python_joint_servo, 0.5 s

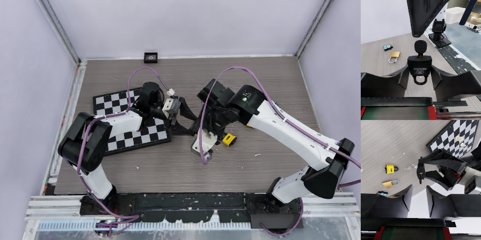R joints 50 84 88 -72 -7 -106, 222 -55 246, 14 36 -92, 34 85 39, 39. L joints -29 100 51 28 80 24, 246 -17 174, -33 -94 -6, -94 34 -6, 54. Camera -172 12 953, 49 2 -87, 0 -100 -3
right.servo_j([0.880, 1.460, 1.540, -1.262, -0.115, -1.847])
right.gripper.move(0.039)
left.servo_j([-0.510, 1.738, 0.892, 0.483, 1.397, 0.424])
left.gripper.move(0.054)

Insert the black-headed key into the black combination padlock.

right.servo_j([0.873, 1.464, 1.572, -1.279, -0.110, -1.845])
left.servo_j([-0.510, 1.738, 0.891, 0.483, 1.397, 0.423])
left.gripper.move(0.013)
